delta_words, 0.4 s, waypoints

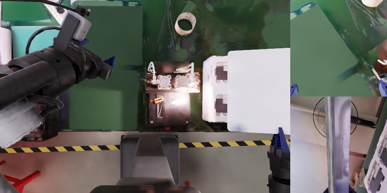R 444 581 -99, 2 0 100, 24 97 0, 16. L -131 464 143, 34 77 54, 85 0 -53, 85. Camera 821, -1 100 2, 100 1 0

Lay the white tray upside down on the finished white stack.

R left 14 down 67 near 14 tipleft 13 close 16 L right 0 open 1
